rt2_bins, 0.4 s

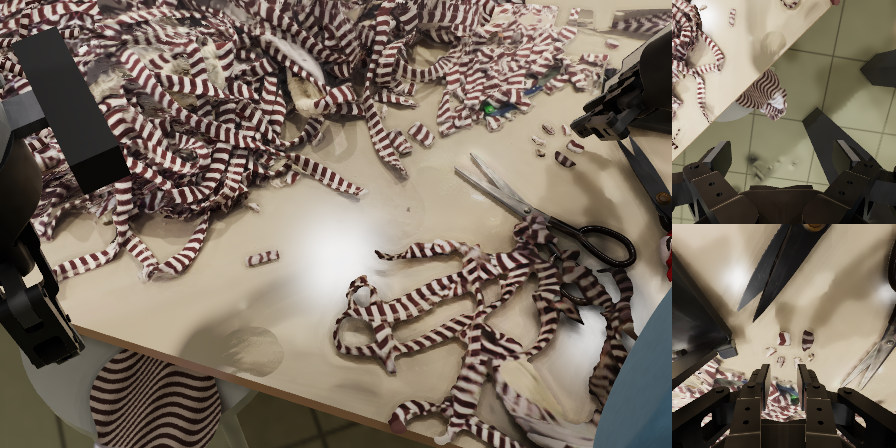R 793 -94 62, 14 45 -88, -95 31 1, 24. L 336 251 293, 2 -2 -100, -68 -73 0, 85. Camera 163 -2 768, 50 16 -85, 31 -95 0

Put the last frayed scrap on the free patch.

0 129 128 132 128 128 128 184 125 129 130 129 129 129 1
